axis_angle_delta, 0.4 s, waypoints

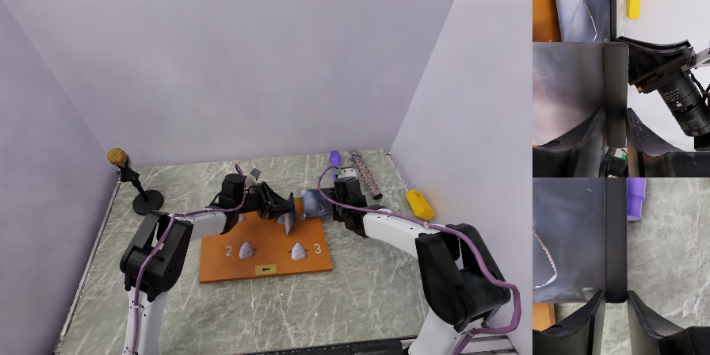R 452 -229 70, 75 -11 -65, -4 -99 13, 20. L 442 -51 115, 33 -90 -27, 3 -27 96, 20. Camera -52 11 808, 67 0 -75, -3 -100 -3

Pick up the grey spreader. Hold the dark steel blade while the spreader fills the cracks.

right position: 0.9 0.4 1.5; rotation: 0.73 -0.68 -0.07 3.7; gripper: 0.0
left position: -0.8 0.3 -3.4; rotation: 0.37 0.92 -0.13 4.4; gripper: 0.0
